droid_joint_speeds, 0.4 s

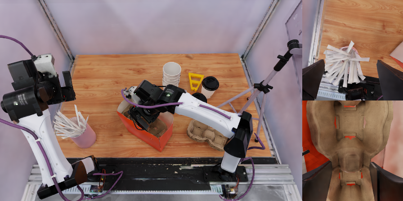R joints 61 102 102 -60 -6 8, 183 64 203, 15 48 -86, 83 -54 -16, 59. L joints 22 68 109 -85 8 8, 212 365 370, 71 13 -70, 18 -98 0, 85. Camera -166 22 945, 52 2 -85, 0 -100 -2

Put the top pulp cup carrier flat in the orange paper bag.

[-0.01, -0.03, -0.11, 0.07, 0.10, -0.09, 0.58, 0.00, 0.00, 0.00, 0.00, 0.00, 0.00, 0.01]
